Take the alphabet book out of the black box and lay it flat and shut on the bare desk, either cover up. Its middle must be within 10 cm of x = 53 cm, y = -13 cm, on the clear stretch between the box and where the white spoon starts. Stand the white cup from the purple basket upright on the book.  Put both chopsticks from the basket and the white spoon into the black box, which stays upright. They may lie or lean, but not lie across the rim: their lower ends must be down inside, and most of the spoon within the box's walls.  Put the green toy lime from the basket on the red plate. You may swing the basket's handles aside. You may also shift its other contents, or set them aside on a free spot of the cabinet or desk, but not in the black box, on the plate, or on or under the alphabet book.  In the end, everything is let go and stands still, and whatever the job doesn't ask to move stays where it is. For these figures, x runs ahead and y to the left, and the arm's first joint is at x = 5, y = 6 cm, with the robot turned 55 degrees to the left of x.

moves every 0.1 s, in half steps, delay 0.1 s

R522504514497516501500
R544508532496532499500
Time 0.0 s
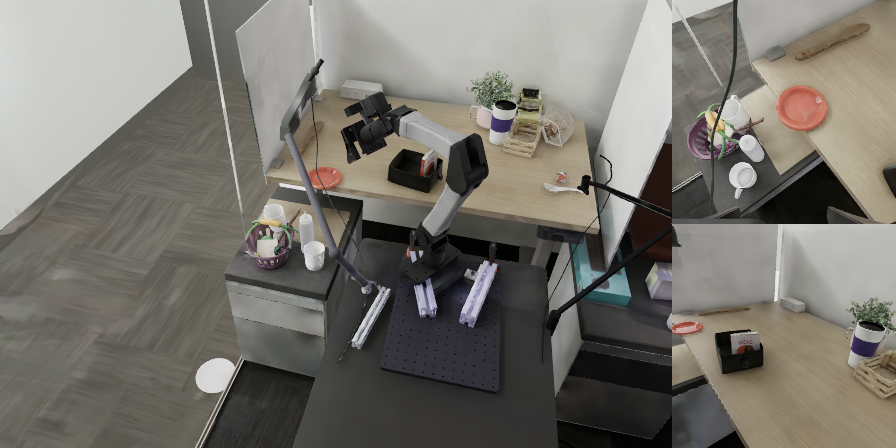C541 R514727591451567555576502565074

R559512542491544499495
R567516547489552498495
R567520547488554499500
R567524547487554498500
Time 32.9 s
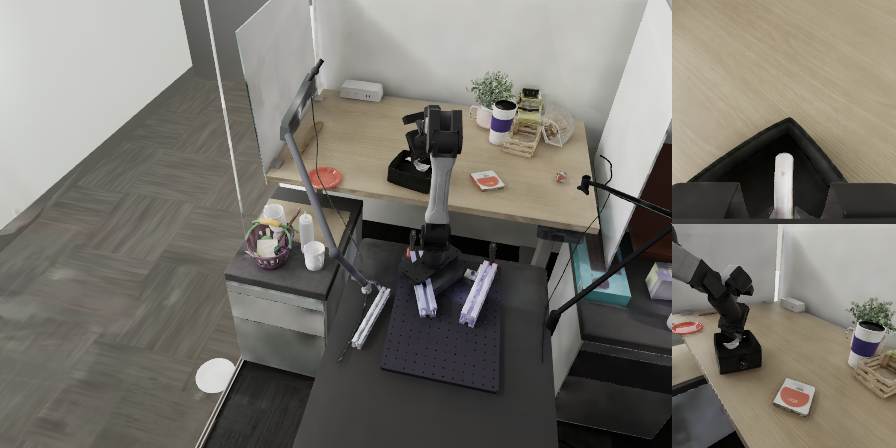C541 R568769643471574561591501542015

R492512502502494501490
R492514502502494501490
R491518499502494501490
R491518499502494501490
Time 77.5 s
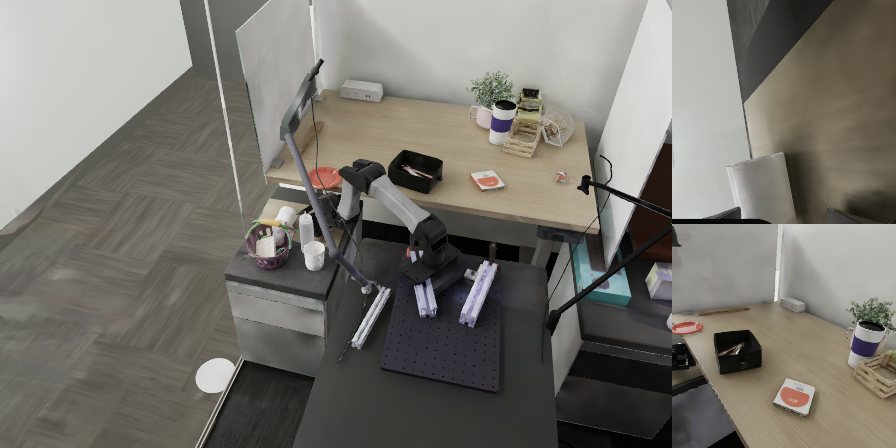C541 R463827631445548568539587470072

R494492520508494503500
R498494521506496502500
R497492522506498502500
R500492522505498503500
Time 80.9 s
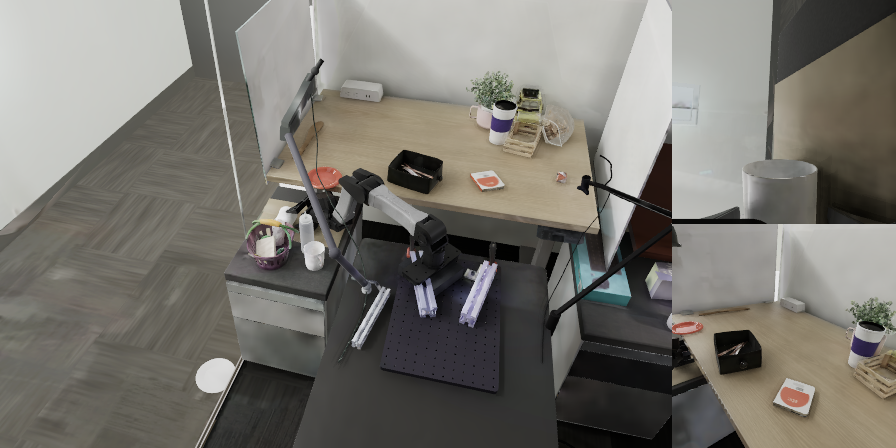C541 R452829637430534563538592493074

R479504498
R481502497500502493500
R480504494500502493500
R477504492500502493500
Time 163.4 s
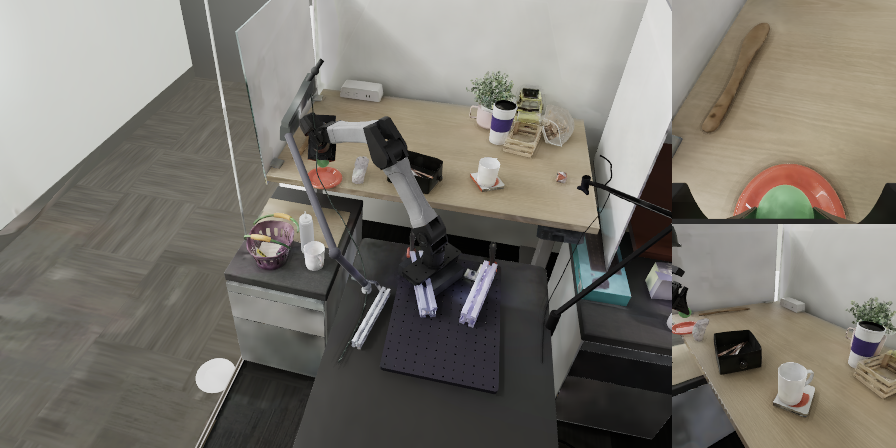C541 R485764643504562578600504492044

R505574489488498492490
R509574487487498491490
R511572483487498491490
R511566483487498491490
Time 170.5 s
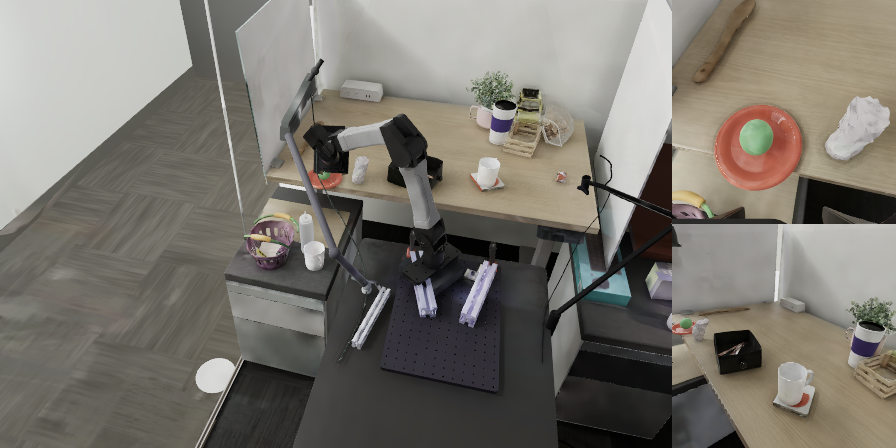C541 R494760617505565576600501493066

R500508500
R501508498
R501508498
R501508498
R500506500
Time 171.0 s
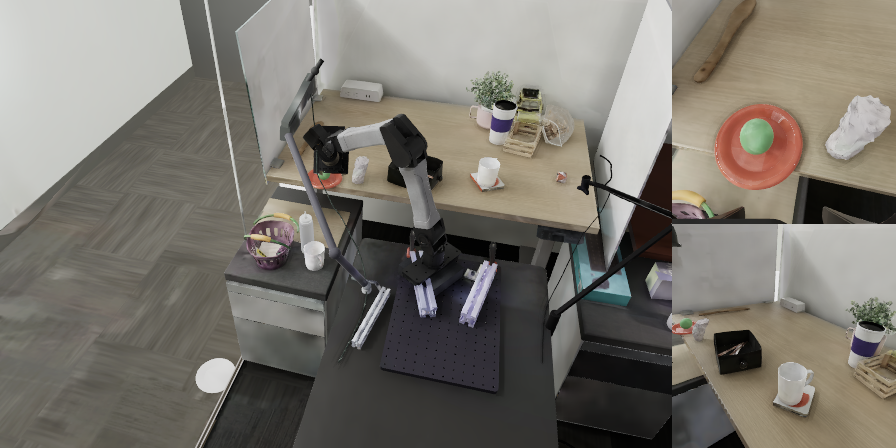C541 R494761617505565576600500493066

R500506500
R500506500
R500506500
R500506500
R500506500
R500506500
R500506500
R500504500
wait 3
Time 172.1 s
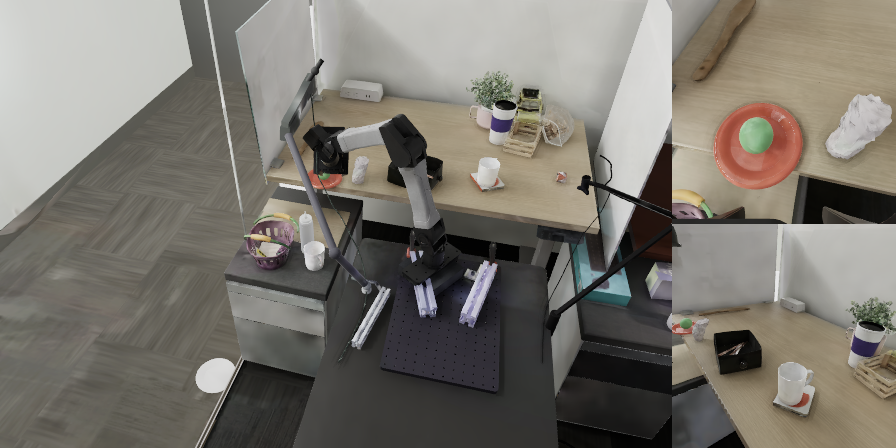C541 R494761617505565575600500493066

hold
hold
hold
hold
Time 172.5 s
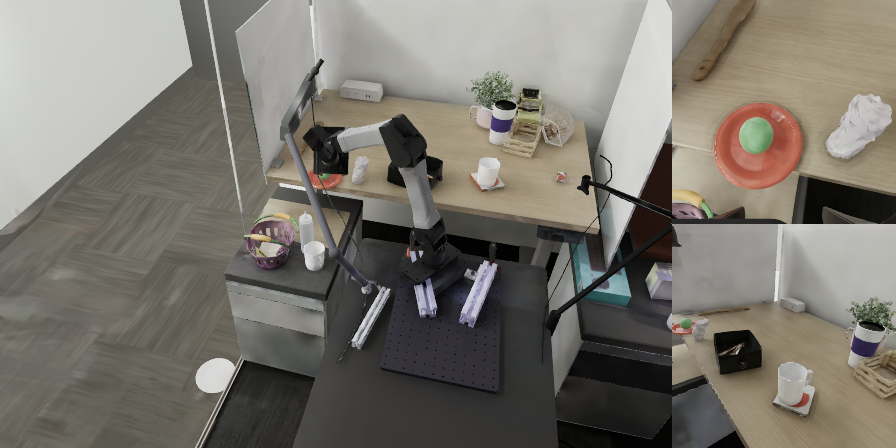C541 R494761617505565575600500493066

hold
hold
hold
hold
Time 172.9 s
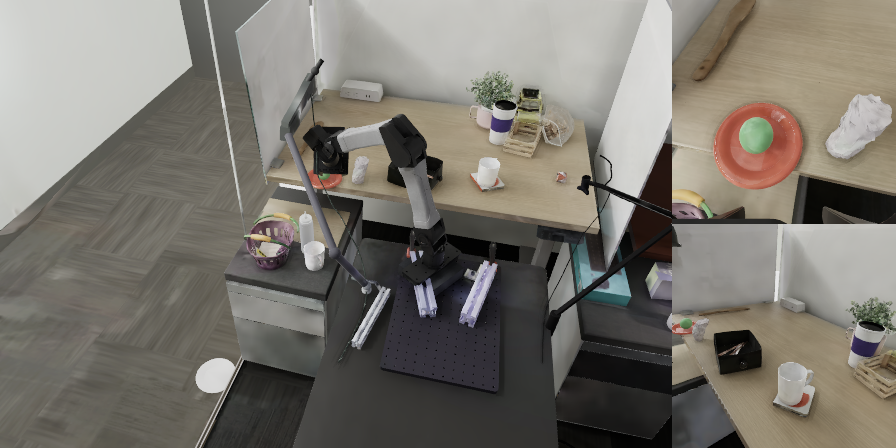C541 R494761617505565575600500493066

hold
hold
hold
hold
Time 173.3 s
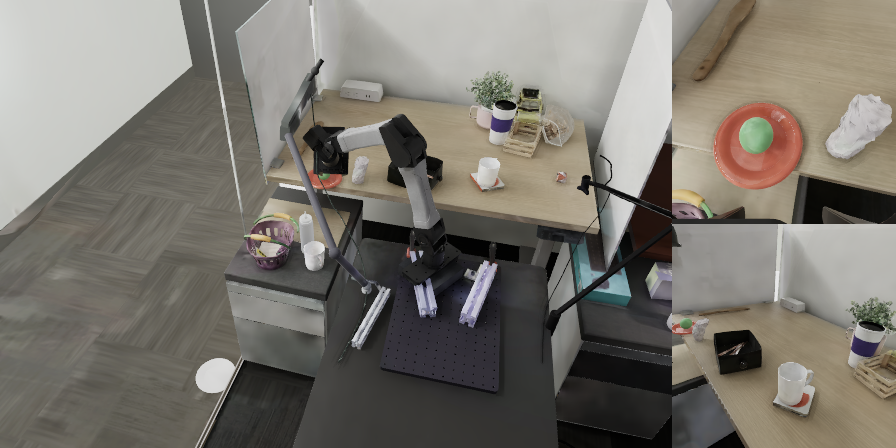C541 R494761617505565575600500493066

done
